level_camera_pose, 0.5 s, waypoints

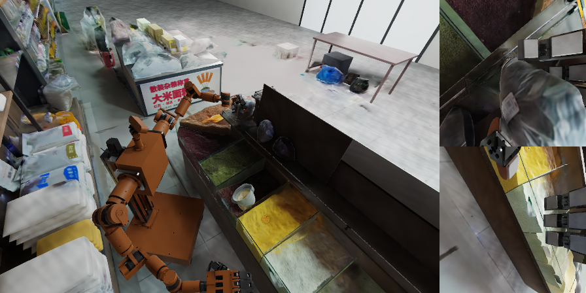R 72 1274 316, 14 96 26, -66 -11 74, 81, tips -132 -43 139, -182 -132 129, -161 -164 127, -137 -191 114. L 206 1072 1584, 41 75 -51, -39 66 65, 55, tips -128 42 142, -183 150 121, -150 171 118, -64 133 104. Base. Head 50 38. Camera 1517, 0 69 72, 100 0 0
R518818329514596526434489574081t500500500i500500500m500500500r500500500 L551768646541575449461566565055t500500500i500500500m500500500r500500500 B500500500 E500500

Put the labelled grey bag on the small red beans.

R518818329514596526433490574080m501501500 L552766646542575448462566565048m501499500
